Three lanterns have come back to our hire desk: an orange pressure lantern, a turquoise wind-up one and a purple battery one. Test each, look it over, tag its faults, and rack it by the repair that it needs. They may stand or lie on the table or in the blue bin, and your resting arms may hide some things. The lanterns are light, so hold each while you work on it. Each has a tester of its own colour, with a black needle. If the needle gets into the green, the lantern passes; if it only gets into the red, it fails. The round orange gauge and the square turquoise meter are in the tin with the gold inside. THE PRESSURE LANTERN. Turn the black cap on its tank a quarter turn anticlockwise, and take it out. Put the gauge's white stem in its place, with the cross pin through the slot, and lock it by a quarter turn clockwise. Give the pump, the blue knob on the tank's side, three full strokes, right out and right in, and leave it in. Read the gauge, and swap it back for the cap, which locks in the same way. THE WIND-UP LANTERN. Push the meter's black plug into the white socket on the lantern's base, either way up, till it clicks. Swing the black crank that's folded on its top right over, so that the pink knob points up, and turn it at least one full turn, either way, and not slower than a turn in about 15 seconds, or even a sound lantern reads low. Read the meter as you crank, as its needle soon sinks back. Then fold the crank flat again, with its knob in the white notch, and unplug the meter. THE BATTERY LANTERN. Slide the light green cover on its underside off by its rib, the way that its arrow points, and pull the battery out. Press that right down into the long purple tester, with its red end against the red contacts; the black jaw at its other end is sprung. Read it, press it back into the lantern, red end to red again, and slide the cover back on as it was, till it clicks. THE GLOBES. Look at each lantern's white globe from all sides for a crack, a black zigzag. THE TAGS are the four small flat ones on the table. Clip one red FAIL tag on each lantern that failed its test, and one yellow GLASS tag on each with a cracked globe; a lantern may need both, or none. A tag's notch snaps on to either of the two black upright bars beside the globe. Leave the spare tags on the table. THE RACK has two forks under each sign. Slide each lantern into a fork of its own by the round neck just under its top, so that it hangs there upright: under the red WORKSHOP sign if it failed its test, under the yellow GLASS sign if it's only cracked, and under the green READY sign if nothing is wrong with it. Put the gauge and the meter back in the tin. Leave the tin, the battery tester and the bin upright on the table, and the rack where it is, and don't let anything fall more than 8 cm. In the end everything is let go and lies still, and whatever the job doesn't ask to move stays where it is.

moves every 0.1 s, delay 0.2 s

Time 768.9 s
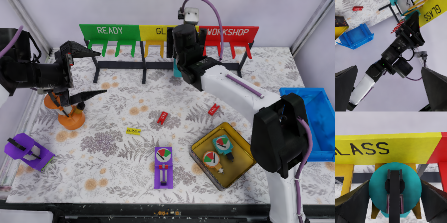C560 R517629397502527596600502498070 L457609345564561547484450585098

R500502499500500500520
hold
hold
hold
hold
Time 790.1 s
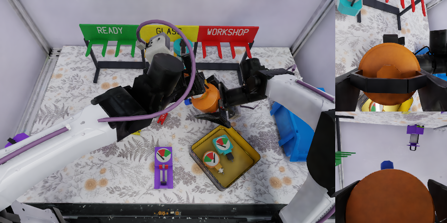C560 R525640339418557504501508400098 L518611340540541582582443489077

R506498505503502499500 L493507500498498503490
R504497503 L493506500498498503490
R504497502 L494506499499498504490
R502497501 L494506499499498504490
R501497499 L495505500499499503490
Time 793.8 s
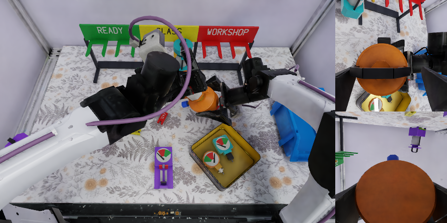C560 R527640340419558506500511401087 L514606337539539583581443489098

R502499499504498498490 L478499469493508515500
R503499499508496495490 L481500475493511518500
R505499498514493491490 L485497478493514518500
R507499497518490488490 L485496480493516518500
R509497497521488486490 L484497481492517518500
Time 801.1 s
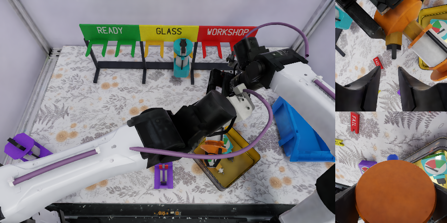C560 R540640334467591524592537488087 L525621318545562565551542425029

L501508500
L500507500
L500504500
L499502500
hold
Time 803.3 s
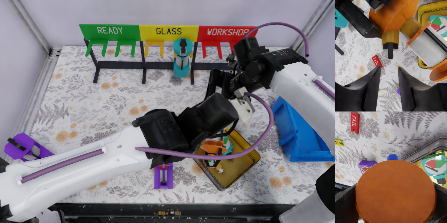C560 R540640334467591524592537488087 L526624317543564564550542425029

L506510510
L506508509
L506507510
L506508512
L506508513
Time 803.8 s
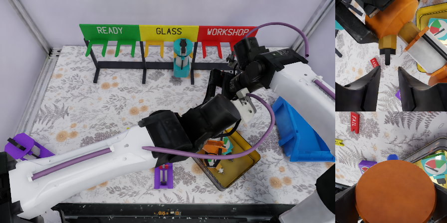C560 R540640334467591524592537488087 L528626318543563564550542425029

L504505511
L504502509
L503499507
L503499506
L503499506
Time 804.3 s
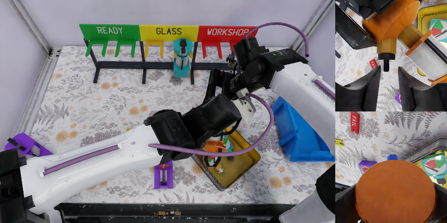C560 R540640334467591524592537488087 L529629320542564564551542425029

L503499506
L503499505
L503499504
L503497502
L503495501
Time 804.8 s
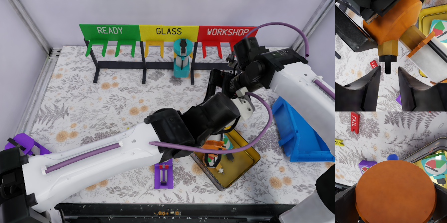C560 R540640334467591524592537488087 L529629321542564564550542424029

L502494501
L502494501
L501495501
L500497500
hold
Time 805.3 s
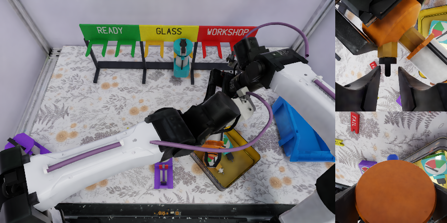C560 R540640334467591524592537488087 L530629322544564564550542424029

hold
hold
L499500500500500501471
L499500500500500501471
L499500500500500501482
L499500499500500500494
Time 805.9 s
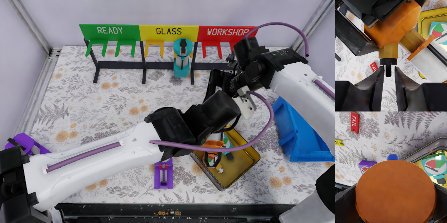C560 R540640334467591524592537488087 L530628322544563564550542424013

L499500499499500500494
L499501499499500500494
R500500500501501501490 L500499500494500496494
R500500501503501502490 L500498502489499491494
R499500501504501503490 L499498502483498487494
R500500500505502504490 L500499500480497485494
R500500497504502505490 L501499496478497483494
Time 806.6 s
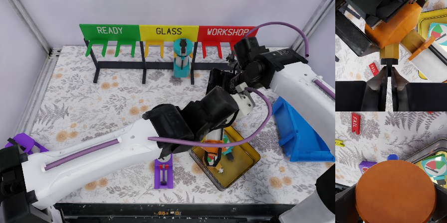C560 R540640335467591526592537488087 L529628323545565561551537423007

R501500496504502505490 L502499495478497483494
R500499495504502506490 L502498495477498482494
R498498495504501507490 L502497495477498482494
R498497495504501507490 L502496495477498481494
R497496496505501507490 L502495494477497481494
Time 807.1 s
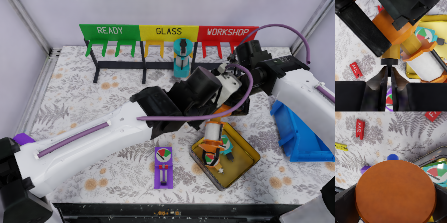C560 R539641336464587533591541490087 L529629324556569546560505420007

R497496496505501507490 L502496494477497481494
R497496497505501507490 L502496494477497481494
R498497497505501507490 L502497494477498481494
R498498498505501507490 L502499494477498481494
R498500498505501506490 L503500493478498481494
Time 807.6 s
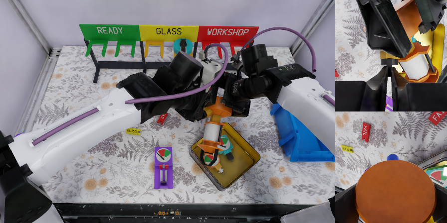C560 R539640336460584538588546492087 L528628325566568532562475425007

R498499498505501506490 L504500494478498481494
R498498499505501506490 L504499494478498480494
R498497500506501507490 L504497494478499480494
R498497500506500507490 L504497494478499480494
R497497499506500508490 L503497493478499480494
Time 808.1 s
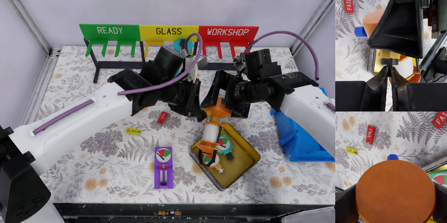C560 R539640336457580543586550493087 L527629325577561520558446439007

R497497499504500506490 L504497493485500485494
R498498499503500505490 L504497493491501490494
R498498499502500503490 L504496493497502494494
R498499499501501503490 L503497492499503496494
R499500498 L500498490501503498494
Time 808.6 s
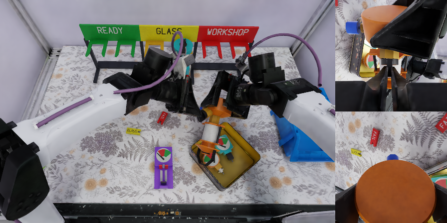C560 R539639336454575547584554495087 L527629326585551513551427454007

R499501498499501502490 L498498488502504500494
L495497487504503501494
R499498500499500500490 L492495488506503502494
L489494486505502502494
L488495485504502502494
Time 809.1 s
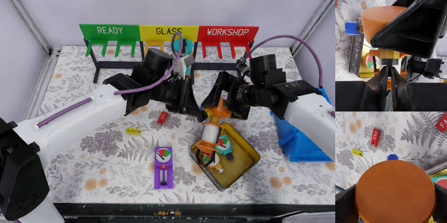C560 R538640336453575546583556495087 L527629325585551512550427453007

R502499502 L487496485502502502494
R502500502 L490497487
R502500502 L490497487
R502499502 L489497486
R502499502 L487497485500501501494
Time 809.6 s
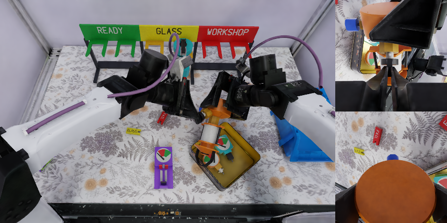C560 R538639335452575546582556495087 L525628323585551513550429451007

R502500502 L487497485
R501501501 L490497487
R501502500 L493499489
R500502500 L494500491
L494501491
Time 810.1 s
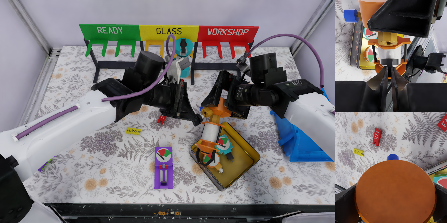C560 R539639336453575547583555494087 L523627321585551513550429450007

L494501491
L494501491
L495500492
L497499494
L499499496
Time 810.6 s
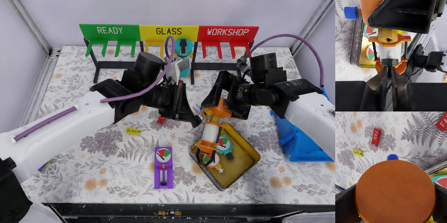C560 R539639336454575547583555494087 L522627320585551513551429450007

L500501498
L500502499
hold
hold
hold
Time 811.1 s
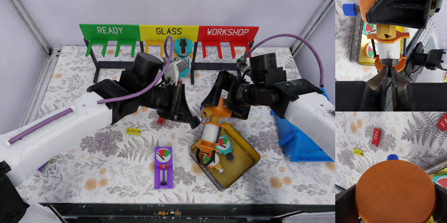C560 R539639336454575547583555494087 L521627319585552512550430450007

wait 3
L489505495498498499494
L477509490497495498494
L477518501502494499494
L485517520510494499494
L498512533515495499494
L505518542519498502494
L509526547521499505494
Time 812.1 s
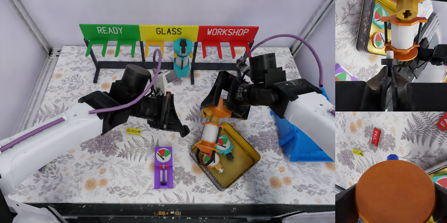C560 R539639336454576546583555494087 L514633316584553514553430453007

L509528546519500507494
L510524550522501508494
L513514555525502507494
L513504552525502505494
L514508554525502506494
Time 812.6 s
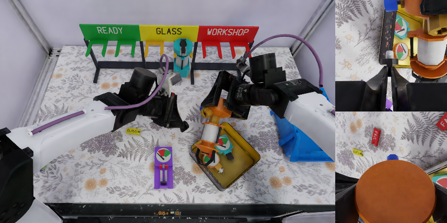C560 R539639336454576546583555494087 L516645325581556519555442440007

L513513554525503508494
L512511549522502507494
L512514550523503508494
L512515551523503509494
L512510548521502508494
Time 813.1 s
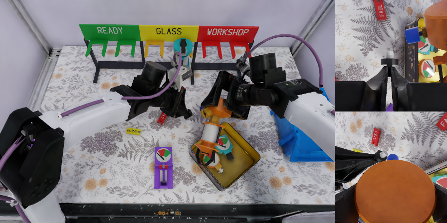C560 R539639336454576546583555494087 L520650339578557526554461425007

L513513550522503509494
L512515547521503510494
L512513545521503509494
L508518537516502507494
L504519528512500505494
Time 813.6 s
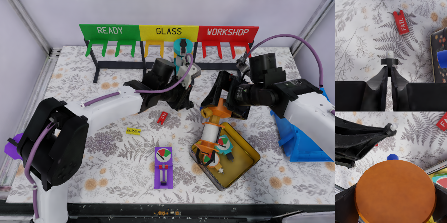C560 R539639336454576546583555494087 L524657352575558533550483415007

L505517524510499503494
L506513523510499502494
L506510522509498501494
L506507521508498500494
L506507520507498500494
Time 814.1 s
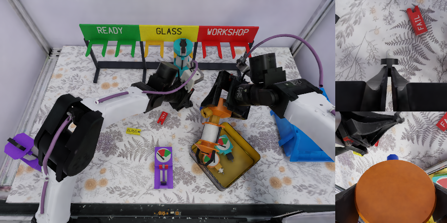C560 R539639336454575546583555494087 L525665356572560534548493412007

L506507519507498500494
L505507519506498500494
L505506519506497500494
L505503518506497500494
L506500517506497499494
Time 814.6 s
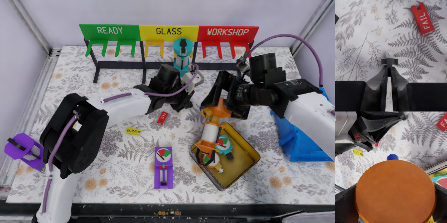C560 R539639336454575547583555494087 L525669357572560535547496412007

L505498517506497499494
L505498516505497499494
L504499515505497500494
L504500515504497500494
L504500513504497500494
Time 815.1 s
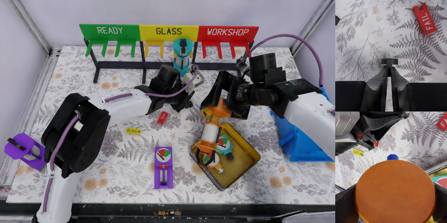C560 R539639336454575547583555494087 L525669358572559536547497412007

L502499509503498499494
L501498504
L501498501
hold
hold
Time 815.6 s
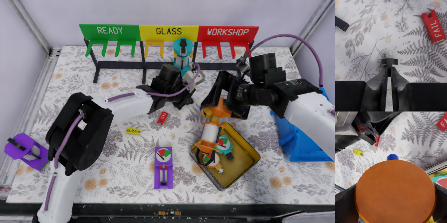C560 R539639336454575547583555494087 L526669362571558540549501413007

L500501498
L500501498
L500501498
L500501498
L500501498
L500501498
hold
L500501498
L500501498
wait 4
L500503499
L500505499
L500507499
L500509499
L500511498
L499514498
L498514497
L498514497
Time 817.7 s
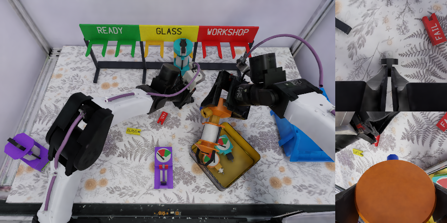C560 R539639336454575547583555494087 L527668363572556541549502413007

L499511497
L499510498
L499510498
L499510497
L499509497
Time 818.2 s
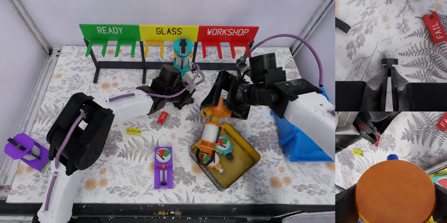C560 R539639336454575547583555494087 L527669363572556541549501413007

L498509497497500502494
L498509496497500502494
L498509496497500502494
L498509496497500502494
L498509496497500502494
L500500500500500500494
hold
L500499500
hold
L500500500500500500524
L500499500500500500524
L500499500500500500521
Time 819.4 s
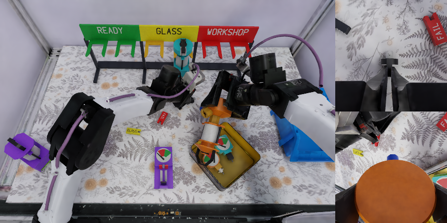C560 R539639336454575547583555494087 L527670363572555542549502413008

L501492501
L502485503503500498500
L502484504503500498500
L502485504503500498500
R507492508504502500490 L491476497503500498500
R514483515507505500490 L480467490504501498500
R522474524510508500490 L476462486506505502500
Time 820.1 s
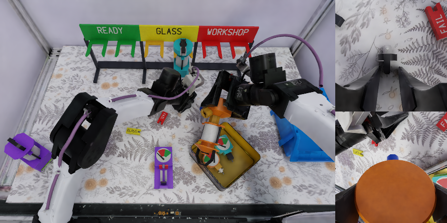C560 R539639336454575547583555494087 L526674362571558540549500413030

R528466530513511499490 L480456488510510504500
R529464531514511499490 L484459495512512506500
R531467532515512498490 L484470492511514509500
R534469533516513497490 L483480488510515512500
R533472531516513496490 L484486488509514512500
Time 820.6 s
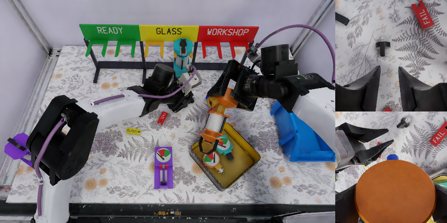C560 R544632343456571556582556493087 L521662357572558538542507410030

R537476536517514496490 L484484488509516512500
R539479539519515496490 L485480487510517512500
R535482536518514496490 L487480488509516510500
R538489538518515496490 L489477488510517509500
R539499538517515496490 L491475488511518509500
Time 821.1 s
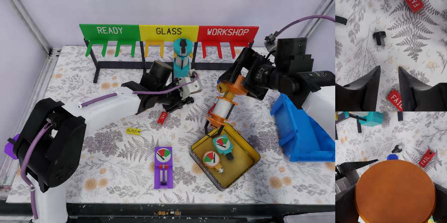C560 R554627353465562570582556492087 L517659352570564532525520405030

R537506534515514496490 L492476489510517508500
R530508526510512496490 L494474485510520508510
R521504517507509497490 L496472482510523509510
R514498510506506498490 L502471476510526509513
R512497507505505498490 L507469472509528509506
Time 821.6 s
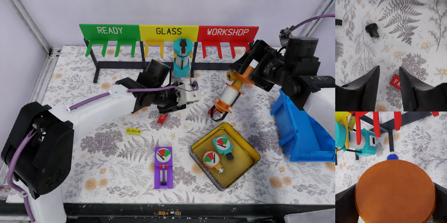C560 R563627363475552582583555490087 L513656347567570524504528404035

R511500505503505498490 L513472464507530508511
R510502503502505498490 L516477459505531508507
R509502503502504498490 L519483454503531508512
R507502501501503499490 L520487452501530508508
R505499501 L516488464500523506506
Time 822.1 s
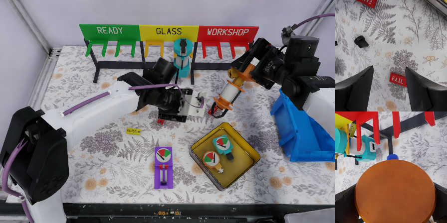C560 R564626365477549584583554491087 L515651337564577509472534410051

R504497501 L516494464498522506509
R502497500 L517501463496522507508
R500498500 L515506467495519507506
R499498499 L518511461493521508500
R499498499 L516512461493520508500
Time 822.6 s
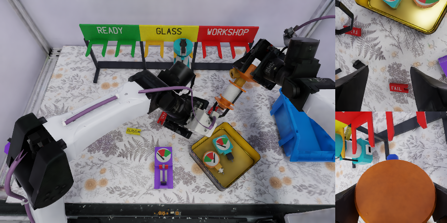C560 R566627365480549585584554489087 L523647325559581494447533422065

R499498499 L515510464493519508500
R499498499 L513511468494516506500
R499498499 L510513472494513505500
R499498499 L507514477495510504500
L507513482495508504500
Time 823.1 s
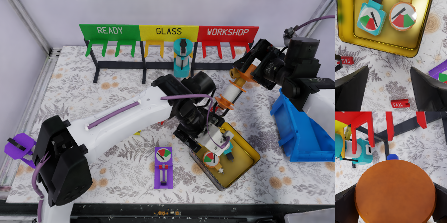C560 R566627365480549585584554489087 L529649314550584480430526433065

R499499499 L508510485496507503500
L508509486496507502500
L507508486496506502500
L506508487496506502500
L507508487496506502500
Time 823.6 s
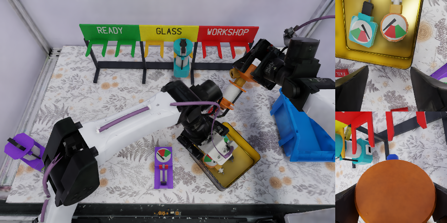C560 R566627365480549585584554489087 L532652309546585475425523437065

L506507488496505502500
L504506490496504502500
L502504491497504501500
L502503493497503501500
L501503493497503501500
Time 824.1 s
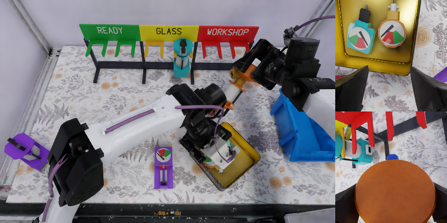C560 R566627365480549585584554489087 L533654307545585474423521439065

L501503493497503501500
L501503494497503501500
L501503495498502501500
L500502497
hold
hold
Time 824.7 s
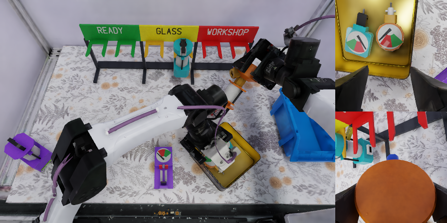C560 R566626365480549585584554489087 L534655306543585471422519441065

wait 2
L506508500
L512516499501501499500
L512516500
L513520498
L512519498
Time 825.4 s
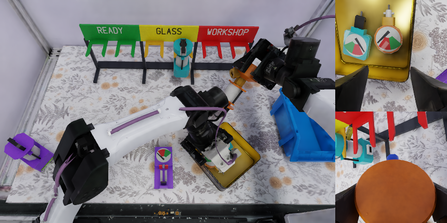C560 R566626365480549585584554489087 L534656305543585469421519442065

L511518498
L507518498
L504520497
L501520498499497502500
L501520498499497502500
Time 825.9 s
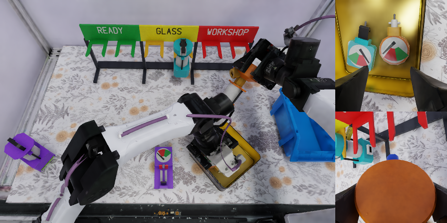C560 R566626365480549585584554489087 L539660303544584470420522444065

L501520497499497502500
L501520497499497502500
L501520496499497502500
L500518497499497502500
L499515499499497502500
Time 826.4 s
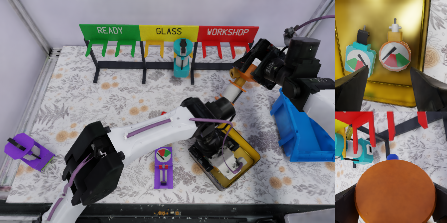C560 R566626365480549585584554489087 L541664302545584470420522444065

L498513500499498502500
L497512500499498502500
L496511500499498502500
L496510500500498502500
L496510500499498502500
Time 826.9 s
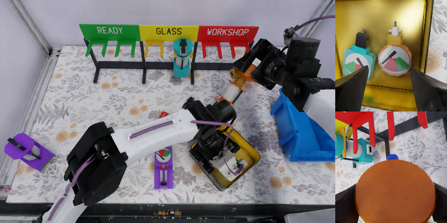C560 R566626365480549585584554489087 L542665302545584470420522443065

L495508499499498502500
L496505499
L496504500
L497501500
L498500501
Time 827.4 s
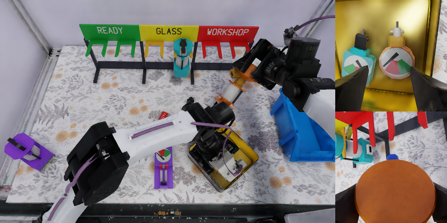C560 R566626365480549585584554489087 L541667302545584470421521442065

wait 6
L497500499501499501500
L494501498501498501500
L492501496500497501500
L494498496501497500500
L495498497
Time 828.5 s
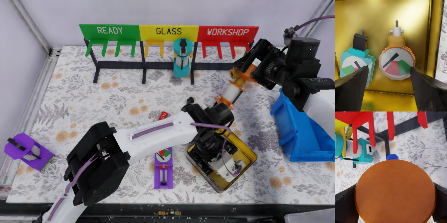C560 R566626365480549585584554489087 L540668301544584470422520441065

L496498498
L497497499
L496497499
L496497499
L496497499
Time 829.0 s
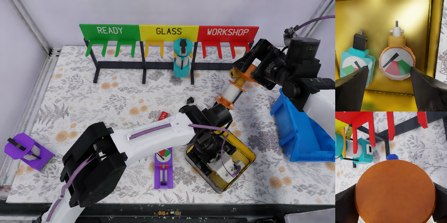C560 R566626365480549585584554489087 L540668301545584470423520440065

L496497499
L496497499
L497497499
L498497499
L498497499
L499497499
L499497500
